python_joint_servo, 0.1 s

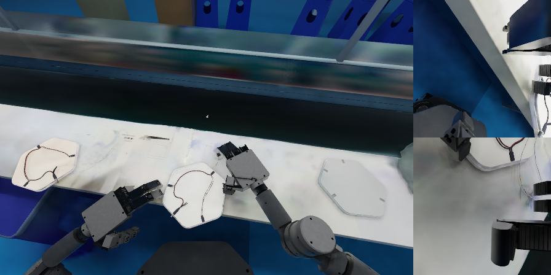R joints -94 88 -139 92 95 26 79, 483 -136 31, 6 17 -98, -99 12 -4, 124, tips -59 -27 152, -103 -169 146, -78 -189 142, -6 -90 64. L joints -76 -83 -93 61 -128 -76 -33, 361 178 -8, 8 -30 -95, 87 -44 21, 123, tips -62 49 146, -89 183 128, -72 216 121, -11 105 33. Camera 244 -41 623, 56 -1 -83, -1 -100 1
right.servo_j([-1.636, 1.531, -2.430, 1.605, 1.666, 0.446, 1.378])
right.gripper.move(0.124)
right.move_thumb(-0.059, -0.027, 0.152)
right.move_index(-0.103, -0.169, 0.146)
right.move_middle(-0.078, -0.189, 0.142)
right.move_ring(-0.006, -0.090, 0.064)
left.servo_j([-1.330, -1.454, -1.617, 1.062, -2.233, -1.324, -0.581])
left.gripper.move(0.123)
left.move_thumb(-0.062, 0.049, 0.146)
left.move_index(-0.089, 0.183, 0.128)
left.move_middle(-0.072, 0.216, 0.121)
left.move_ring(-0.011, 0.105, 0.033)

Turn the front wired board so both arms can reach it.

right.servo_j([-1.567, 1.535, -2.410, 1.532, 1.671, 0.378, 1.422])
right.move_thumb(-0.059, -0.028, 0.152)
right.move_index(-0.103, -0.170, 0.146)
right.move_middle(-0.079, -0.190, 0.142)
left.servo_j([-1.285, -1.454, -1.613, 1.102, -2.235, -1.327, -0.574])
left.move_thumb(-0.061, 0.049, 0.146)
left.move_index(-0.090, 0.184, 0.128)
left.move_ring(-0.011, 0.105, 0.032)
